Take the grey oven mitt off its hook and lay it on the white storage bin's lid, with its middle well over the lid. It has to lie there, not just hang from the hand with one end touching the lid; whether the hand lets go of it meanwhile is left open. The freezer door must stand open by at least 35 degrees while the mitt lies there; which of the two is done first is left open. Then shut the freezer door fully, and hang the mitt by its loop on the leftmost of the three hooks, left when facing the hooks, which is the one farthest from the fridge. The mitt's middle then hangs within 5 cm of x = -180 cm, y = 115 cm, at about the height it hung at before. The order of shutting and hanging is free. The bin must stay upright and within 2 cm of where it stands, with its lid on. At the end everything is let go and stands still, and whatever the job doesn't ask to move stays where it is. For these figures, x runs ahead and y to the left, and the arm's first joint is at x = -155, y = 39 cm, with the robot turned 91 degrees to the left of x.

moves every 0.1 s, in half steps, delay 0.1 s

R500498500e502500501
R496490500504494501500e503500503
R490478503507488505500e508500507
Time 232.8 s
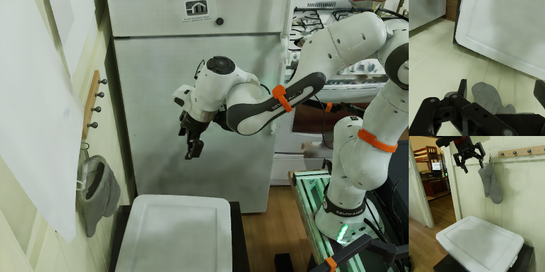C541 R480714482469594515526524406088e614618467

R483462506514480507500e513502511
R477444511519472511500e521502518
R472426511525466513500e530504524
R471412510528460517500e536506530
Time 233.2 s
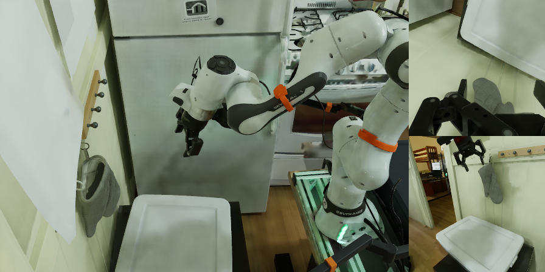C541 R478710483465592518534530411088e615619469

R468400512534454519500e540508536
R466392511537450520500e542510543
R464386510539446521500e543512550
R465380508543442522500e540514558
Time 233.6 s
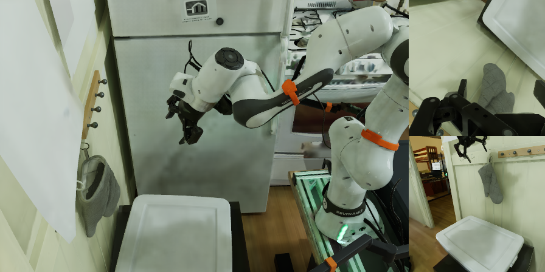C541 R472697484453585525548548427088e618619473

R465378508545440521500e540518566
R466378506549440523500e535520573
R466380505551440523500e530524581
R466384505554440522500e523528587
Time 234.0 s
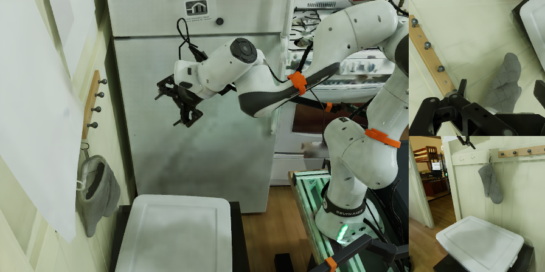C541 R466679486437572528559569457088e622621482

R466392505554440520500e517532594
R464402504556440521500e506536598
R463414503559442520500e498540604
R461430501559442520500e487546604
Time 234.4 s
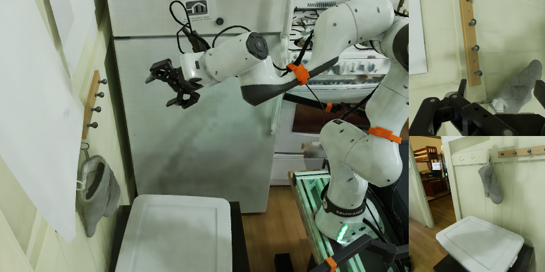C541 R460664487422556527558582497088e624625494

R459446495560444518500e478550605
R456462492558446515500e467554605
R454480487558448515500e458558602
R451496482558450515500e449560598
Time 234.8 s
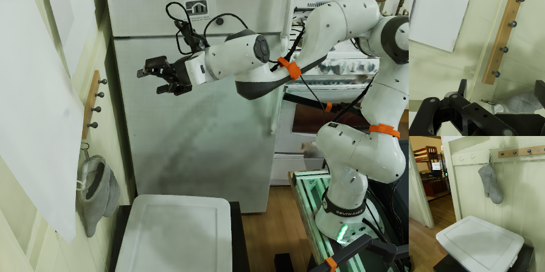C541 R453657487411542520546580538088e620631507

R450514475559450513500e440564593
R448530468557452513500e434566586
R446544461555454512500e428568580
R447556453553456511500e424570572
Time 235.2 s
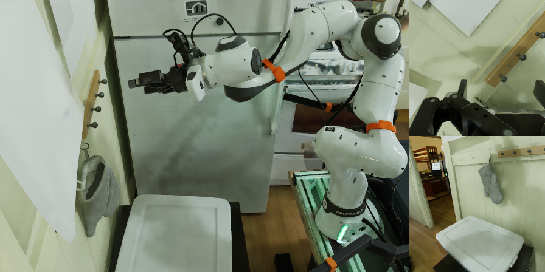C541 R446661484406531510529565570088e612638518

R449564447550458510500e421570564
R453572442548458509500e422570556
R458574440544460508500e424568549
R462576441541464509500e427566541
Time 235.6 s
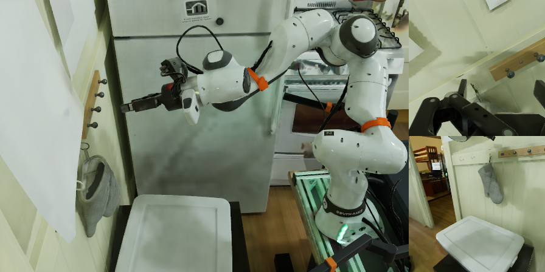C541 R439672476404527499511543590088e601646526

R468574441538466508500e434562535
R474570443533468508500e438558528
R478562449528472506500e446552525
R482552457523476506500e454546519
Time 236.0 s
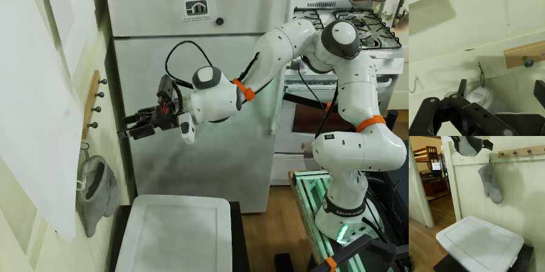C541 R434684468404525490496524597088e591652529

R487540467518482504500e464540517
R491526479511486504500e476532513
R493512489506490502500e485524512
R495502496501494503500
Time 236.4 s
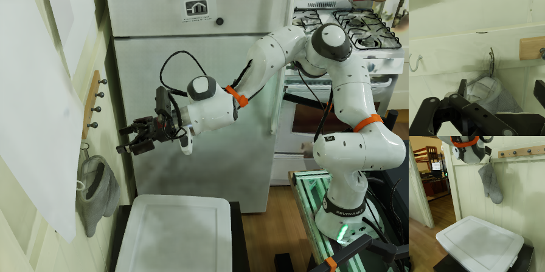C541 R433691463404525485488514598088e586656531

R496498499
R496498499
R497500497
hold
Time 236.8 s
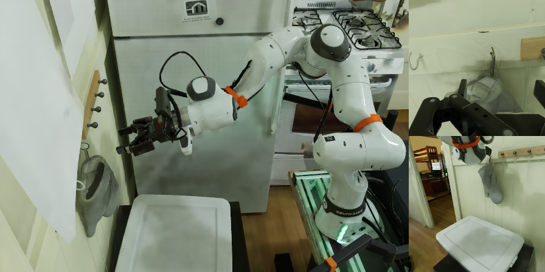C541 R433691463404524484487514598088e586657531

hold
hold
hold
hold
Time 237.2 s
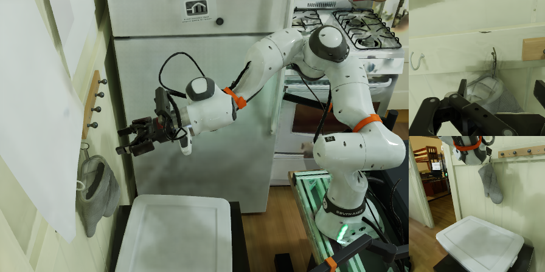C541 R432691462404524483486514598088e585659532

hold
hold
hold
R491502501502500501460
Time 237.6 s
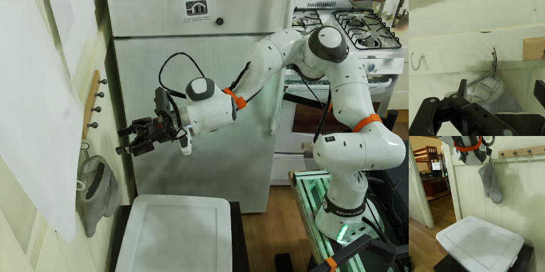C541 R432691462404524482486514598088e585659532

R483506500502500501460
R467514498502500501460
R455520496500500500462e455542507
R448522496499500502472e450554509
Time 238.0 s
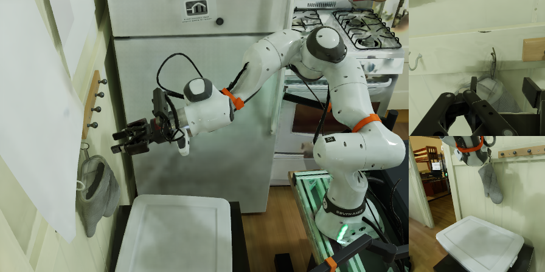C541 R430692462404524483486513598059e583660532

R446520495497500501482
R449520498497502501492
R451516499e457560507
R451510499e459556506
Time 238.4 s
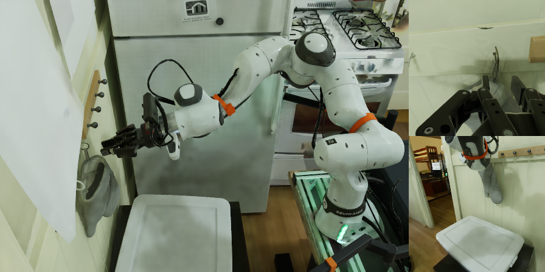C541 R423696461405524482484513598036e576666532

R453508500
R465506502
R467506503
R471502504e478534501
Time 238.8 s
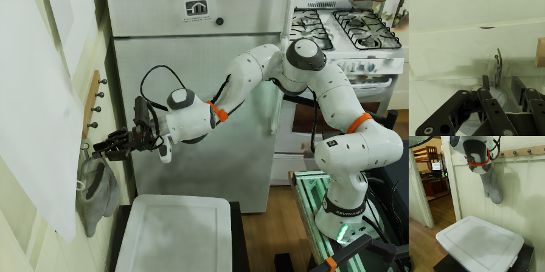C541 R417698460405523481484513598036e571672532

R473500503e480534501
R473500503
R476502502
R478502502
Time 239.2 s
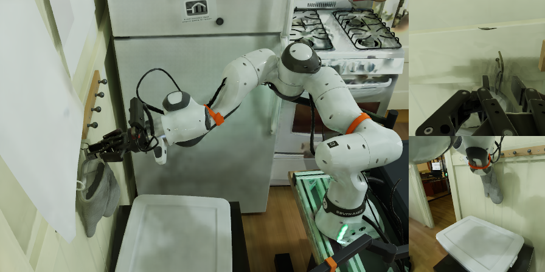C541 R414698460404522481484513598036e567675532

R480502503
R482500504e487524500
R485498505e491520501
R492498505
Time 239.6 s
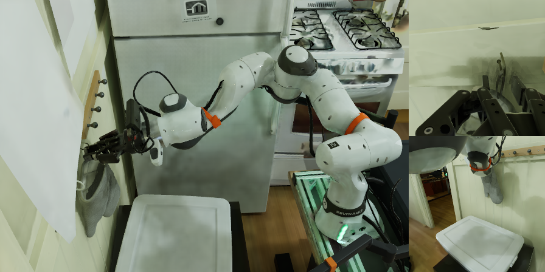C541 R411699459404522481484513598036e565678531

R495496507
R497494508
R497490508498504499464
R498490506498504499464
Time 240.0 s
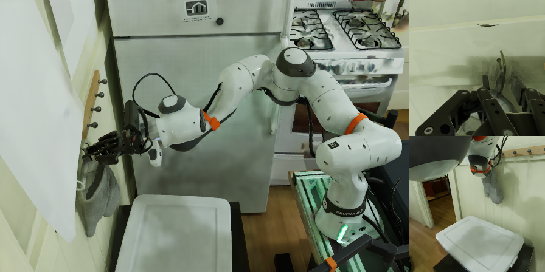C541 R410700459404522481484513598034e564680532

R499490504498504499468
R501492503498502499478
R502496501500502500488
R504498501500500500492
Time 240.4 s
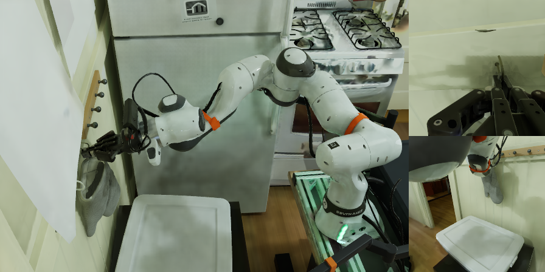C541 R410699460404523482485514598008e564680532

R504500501500500500493
R504500501500500500493
R504500501
R504500501
R504498501
R504498501
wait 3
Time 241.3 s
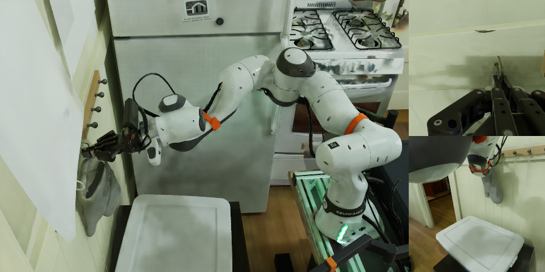C541 R410699460404523483485514598008e565680532

hold
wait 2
R500500500504498495493
R500498500507496492493
R497492501514490484493
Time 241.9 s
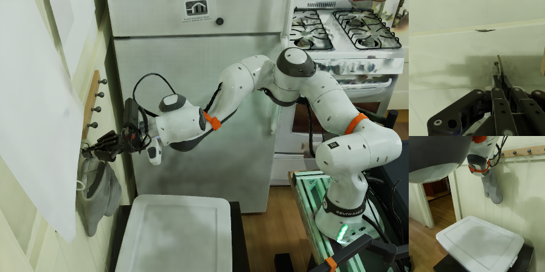C541 R410699460405524482485514598008e565679532

R497486501521486478493
R492476504524486477493
R488470504525490477493
R484462503523496483493
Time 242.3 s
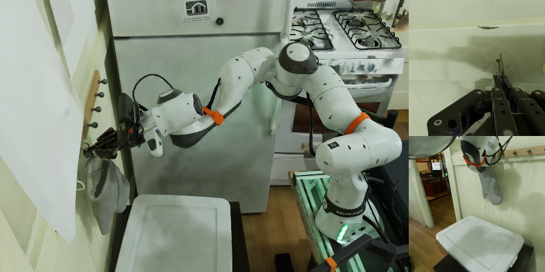C541 R411699460410536477479511597008e565671529

R484452503521498489493
R490450505518500496493
R495456507515500501493
R509466510509500503493
